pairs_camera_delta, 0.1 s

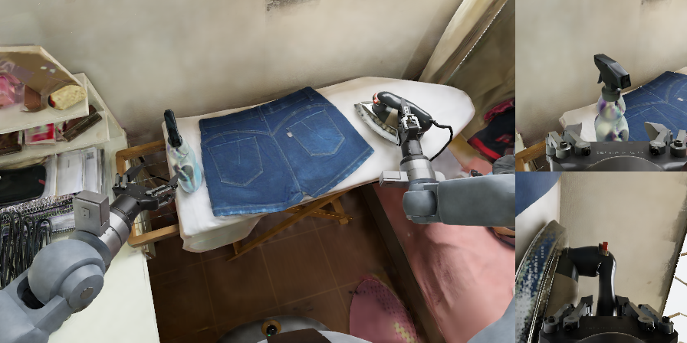R 401 -185 961, 1 -90 44, -11 -44 -89, 28. L -211 -3 745, 22 -51 83, 97 23 -11, 82. Camera 891, 0 -43 -90

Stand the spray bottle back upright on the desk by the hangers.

R: position x=+6 y=-13 z=-11 rotation rx=+2.4 ry=+0.0 rz=+0.5 grip=-28 | L: position x=+0 y=+0 z=+0 rotation rx=-0.1 ry=+0.0 rz=+0.1 grip=-1
